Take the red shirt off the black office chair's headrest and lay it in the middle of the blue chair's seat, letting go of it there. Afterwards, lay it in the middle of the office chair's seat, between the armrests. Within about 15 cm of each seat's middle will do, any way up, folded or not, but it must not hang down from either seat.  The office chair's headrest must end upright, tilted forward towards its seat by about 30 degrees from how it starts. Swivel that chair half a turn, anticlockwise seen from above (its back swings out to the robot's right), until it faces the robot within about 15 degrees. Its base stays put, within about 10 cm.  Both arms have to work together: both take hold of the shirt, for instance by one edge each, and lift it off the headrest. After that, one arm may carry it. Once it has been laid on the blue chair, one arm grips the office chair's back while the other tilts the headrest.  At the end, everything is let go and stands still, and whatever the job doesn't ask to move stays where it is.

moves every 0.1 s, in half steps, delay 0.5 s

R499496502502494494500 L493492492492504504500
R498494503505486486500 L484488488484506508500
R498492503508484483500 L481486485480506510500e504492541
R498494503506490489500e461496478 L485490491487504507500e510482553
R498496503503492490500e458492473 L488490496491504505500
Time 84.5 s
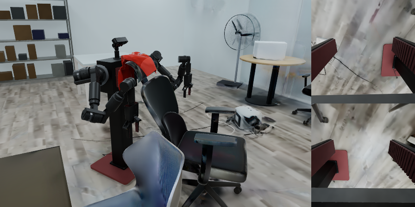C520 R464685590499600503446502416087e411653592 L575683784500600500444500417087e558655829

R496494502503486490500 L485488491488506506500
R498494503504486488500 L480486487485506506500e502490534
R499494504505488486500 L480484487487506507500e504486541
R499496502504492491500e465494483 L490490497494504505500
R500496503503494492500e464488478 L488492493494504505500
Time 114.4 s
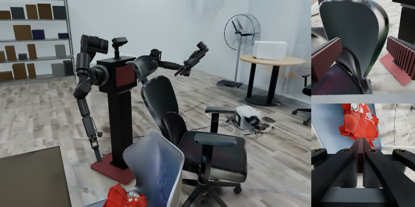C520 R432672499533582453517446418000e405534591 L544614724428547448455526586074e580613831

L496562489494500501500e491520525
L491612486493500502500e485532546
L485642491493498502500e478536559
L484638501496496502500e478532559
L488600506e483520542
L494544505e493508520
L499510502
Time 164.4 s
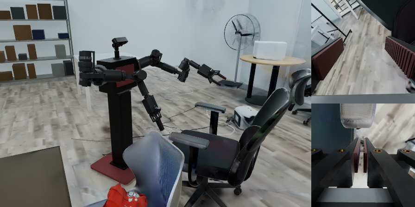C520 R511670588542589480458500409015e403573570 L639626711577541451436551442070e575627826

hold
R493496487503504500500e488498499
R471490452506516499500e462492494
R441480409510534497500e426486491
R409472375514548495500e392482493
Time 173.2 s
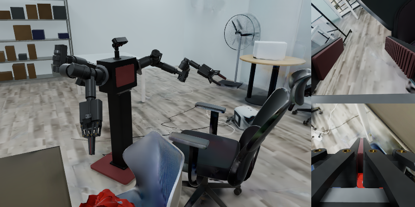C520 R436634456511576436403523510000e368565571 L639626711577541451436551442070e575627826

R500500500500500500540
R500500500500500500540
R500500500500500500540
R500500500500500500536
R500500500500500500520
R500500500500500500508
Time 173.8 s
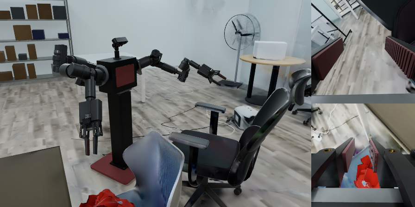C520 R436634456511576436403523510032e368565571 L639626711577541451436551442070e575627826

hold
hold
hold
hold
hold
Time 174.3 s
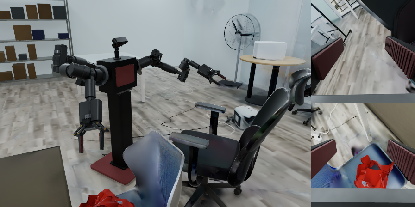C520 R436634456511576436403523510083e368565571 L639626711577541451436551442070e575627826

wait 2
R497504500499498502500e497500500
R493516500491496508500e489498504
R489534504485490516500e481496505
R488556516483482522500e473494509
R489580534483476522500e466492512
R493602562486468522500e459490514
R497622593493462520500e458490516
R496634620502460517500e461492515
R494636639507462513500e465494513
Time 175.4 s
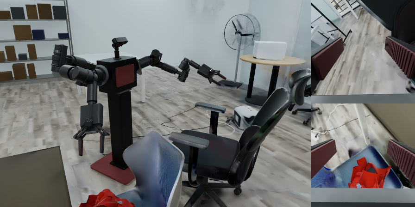C520 R435640457509572431401516504084e365565572 L639626711577541451436551442070e575627826

R492622642512466507500e470494512
R492596625514472505500e476496512
R491558581510486503500e485498506
R496522535504494501500e493500502
R500504507
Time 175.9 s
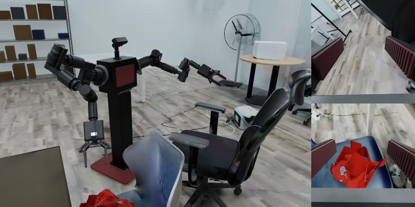C520 R434668479519569430403500474084e356562575 L639626711577541451436551442070e575627826

hold
hold
hold
R495502491500504500500e507500498
R482506468503518500500e522502491
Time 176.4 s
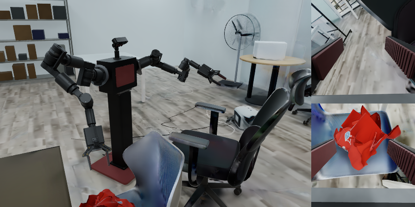C520 R431685500527575439409500459084e352562576 L639626711577541451436551442070e575627826

R467512442507536498500e542506482
R459518426509550495500e559512475
R454522422510560493500e573518473
R458524430512566491500e582524472
R467526444511568489500e587530476
R480528464511566486500e586532480
R497524480511560486500e579532485
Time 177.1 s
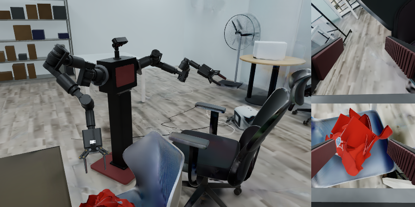C520 R426687491517576438403503477084e358563574 L639626711577541451436551442070e575627826

R510524493510550487500e569532490
R512522501509538489500e552526495
R509514504505522494500e530516498
R506506502502508497500e511506499
hold
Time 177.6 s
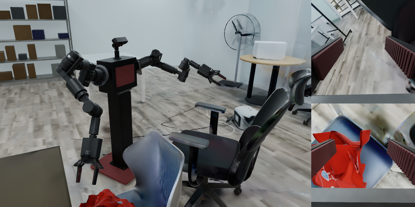C520 R417692477489582444408513537084e377569569 L639626711577541451436551442070e575627826

hold
hold
hold
R496508492499494504476
R492516484500488507476
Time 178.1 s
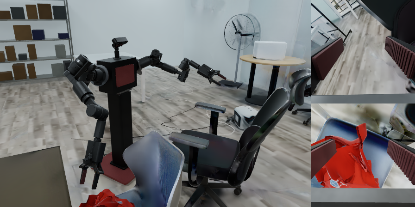C520 R420696477483586452420517558084e387573567 L639626711577541451436551442070e575627826

R490520480501488508481
R491516486502492507500
R494518488502494504496
R495524486502494501494
R494526485500496503495
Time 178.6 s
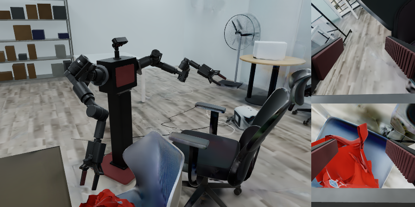C520 R420697476483586451418515555070e387574567 L639626711577541451436551442070e575627826

R493526487500496503500
R494526488500496503500
R496516492
R496516492
R494522488
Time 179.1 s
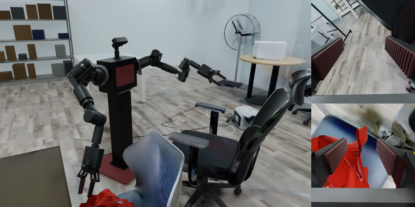C520 R417702472482585451413510549051e390578567 L639626711577541451436551442070e575627826

R493526487
R495526486
R495526486
R494526485
R493526487
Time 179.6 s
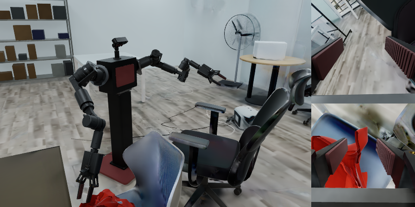C520 R416707469482585451412509547051e393583566 L639626711577541451436551442070e575627826

R496518492
R496520492
R495522486
R494526485
R493526487
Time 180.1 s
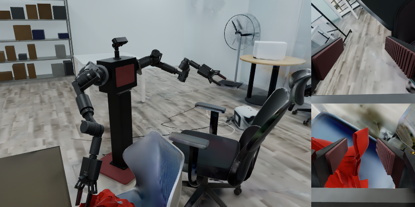C520 R415713465482585451412509547051e396589566 L639626711577541451436551442070e575627826

R494528488
R494528488
R494528488
R496516492500500500460
R498506499501502498460
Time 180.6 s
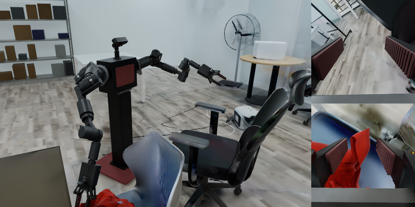C520 R414719462482585451412509547051e399597567 L639626711577541451436551442070e575627826

R500502500500500500460
R500502500500500500476
R500500500500500500476
R500500500500500500476
R507462513
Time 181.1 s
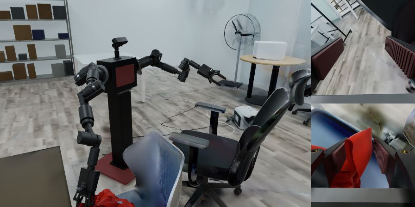C520 R413724459483585451412509547033e401606568 L639626711577541451436551442070e575627826

R515426527
R518406532
R518402529
R520404530
R520404530
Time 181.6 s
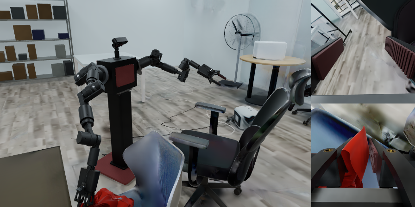C520 R414723460483586451412509547024e400604568 L639626711577541451436551442070e575627826

R522406530
R521406529
R515442517
R508480503
hold
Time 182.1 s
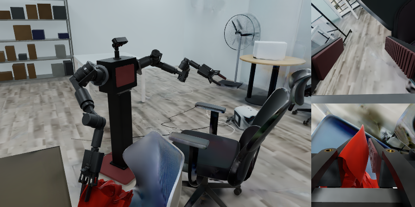C520 R418701468483586451412509547023e393581566 L639626711577541451436551442070e575627826

hold
hold
hold
hold
hold
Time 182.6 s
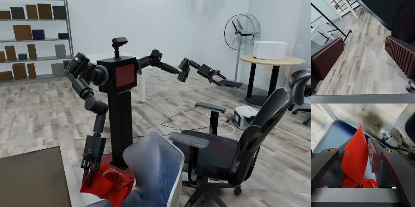C520 R421687473483585451412509547022e386572568 L639626711577541451436551442070e575627826

hold
R496454515
R494408528
R498388529
R500388530
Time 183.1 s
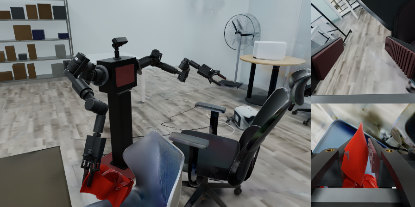C520 R421687473483585451412509547022e385571568 L639626711577541451436551442070e575627826

R501386531
R502386530
R507386528
R508388529
R511388529
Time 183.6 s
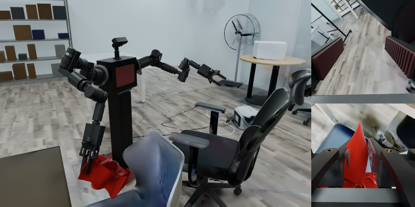C520 R419670478482585451412508547021e376567569 L639626711577541451436551442070e575627826

R514386528
R515386527
R515388527
R518388529
R521388531500498497490
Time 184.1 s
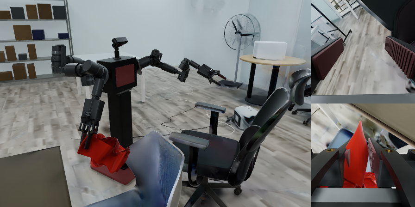C520 R419641486482585451412508547021e367566571 L639626711577541451436551442070e575627826

R529392538500494497490
R533396543500494497490
R542400550498490496490
R549406555498486496490
R554414561499482494490
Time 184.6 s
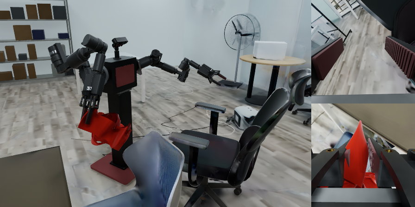C520 R421613493482585451412508546021e372564571 L639626711577541451436551442070e575627826

R558420565499482494490
R566428568498478496490
R571436572498476496490
R549458551498482496490
R528478529500490497490
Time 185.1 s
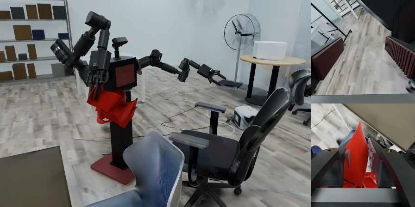C520 R431588505488585449408510538021e382558573 L639626711577541451436551442070e575627826

R520486520501494498490
R518488519501494498490
R520488520498492499490
R520488520498492499490
R520488520498492499490
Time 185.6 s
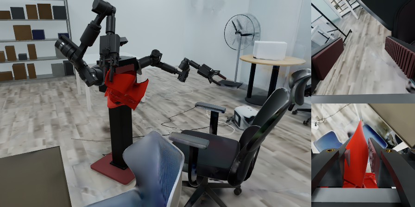C520 R445573520500585447403513521021e389551577 L639626711577541451436551442070e575627826

R518488519501492498490
R518488519501494498490
R518488519498494499490
R520488520498492499490
R520488520501492498490
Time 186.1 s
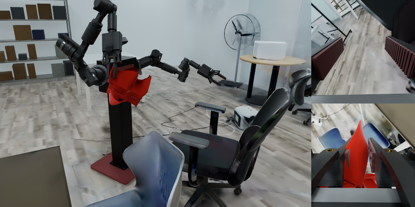C520 R449570525504585447402514516021e391549578 L639626711577541451436551442070e575627826

R520488520501494498490
R520488520498494499490
R520488520498492499490
R518488519498492499490
R518488519500494500490
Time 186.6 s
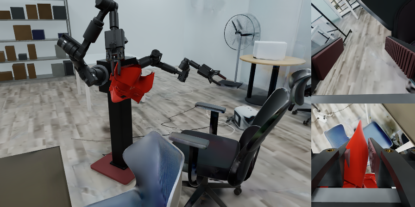C520 R454567530508585447402515509021e392548579 L639626711577541451436551442070e575627826

R520488520501494498490
R520488520500492497490
R520488520498492499490
R520488520500492500490
R520488520501492498490
